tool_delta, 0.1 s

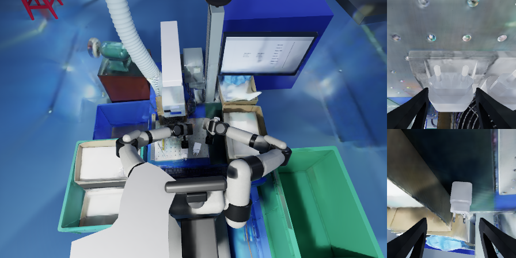R 125 1129 672, 27 82 50, -94 12 31, 56. L -63 1196 680, -4 87 50, -100 0 -7, 50. Camera 1226, 0 87 50, 100 0 0

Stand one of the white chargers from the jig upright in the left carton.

R485517523498493495499 L501497501501500500494
